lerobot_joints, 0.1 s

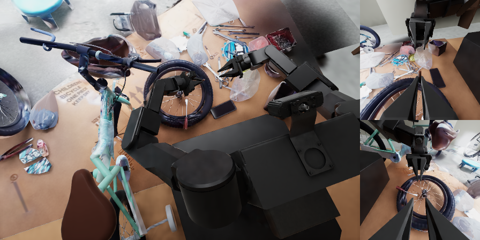R joints -34 30 36 -72 -13 68 -7, 435 -82 314, 6 94 -32, 99 -1 16, 23. L joints 37 -25 -48 69 16 -57 7, 438 21 289, 6 -94 -32, -99 -1 -14, 7. Camera 36 256 1075, 29 -10 -95, -31 -95 0
{"right_j1.pos": -33.6, "right_j2.pos": 29.5, "right_j3.pos": 35.7, "right_j4.pos": -72.0, "right_j5.pos": -13.3, "right_j6.pos": 67.7, "right_j7.pos": -7.3, "right_grip.pos": 23, "left_j1.pos": 36.6, "left_j2.pos": -25.4, "left_j3.pos": -47.6, "left_j4.pos": 69.0, "left_j5.pos": 15.7, "left_j6.pos": -57.3, "left_j7.pos": 7.4, "left_grip.pos": 7}

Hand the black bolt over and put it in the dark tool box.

{"right_j1.pos": -34.1, "right_j2.pos": 28.6, "right_j3.pos": 35.8, "right_j4.pos": -71.3, "right_j5.pos": -13.0, "right_j6.pos": 67.6, "right_j7.pos": -7.5, "right_grip.pos": 24, "left_j1.pos": 37.2, "left_j2.pos": -24.5, "left_j3.pos": -47.5, "left_j4.pos": 69.5, "left_j5.pos": 15.7, "left_j6.pos": -56.9, "left_j7.pos": 7.3, "left_grip.pos": 0}
